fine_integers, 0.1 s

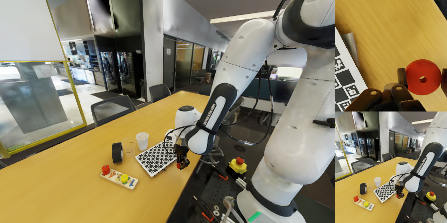R 349 61 72, 0 -1 -100, -88 48 -1, 36. Camera 108 450 609, 60 -67 -43, -74 -68 3
34874,6087,7200,16048,-26936,208,3589

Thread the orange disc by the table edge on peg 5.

40519,11600,9624,16141,-26954,15,0
